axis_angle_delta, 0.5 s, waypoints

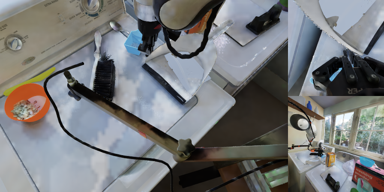R 422 -476 18, -1 2 -100, 64 77 1, 10. Camera 566 -62 533, -13 -44 -89, -96 28 0

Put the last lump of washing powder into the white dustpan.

position: 0.3 -0.4 -0.9; rotation: -0.41 -0.88 -0.24 0.3; gripper: 1.0
